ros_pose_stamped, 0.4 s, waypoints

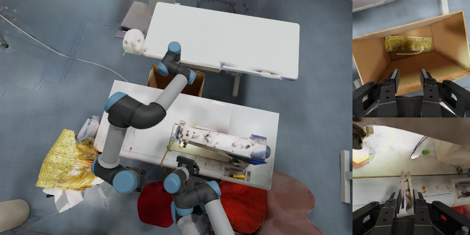R 170 -114 122, 39 -34 -85, -10 -94 33, 19. L 778 123 37, 0 0 -100, 23 97 0, 34. Camera 145 -20 1250, 24 5 -97, 21 -98 0
right_pose: {position: {x: 0.1699, y: -0.1140, z: 0.1224}, orientation: {x: 0.963, y: -0.015, z: 0.207, w: 0.173}}
right_gripper: {position: 0.0188}
left_pose: {position: {x: 0.7783, y: 0.1226, z: 0.0369}, orientation: {x: 0.116, y: 0.993, z: 0.002, w: 0.002}}
left_gripper: {position: 0.0338}

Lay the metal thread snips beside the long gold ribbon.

right_pose: {position: {x: 0.1495, y: -0.0462, z: 0.0734}, orientation: {x: 0.892, y: -0.103, z: 0.419, w: 0.135}}
right_gripper: {position: 0.0000}
left_pose: {position: {x: 0.7784, y: 0.1225, z: 0.0371}, orientation: {x: 0.116, y: 0.993, z: 0.002, w: 0.001}}
left_gripper: {position: 0.0340}
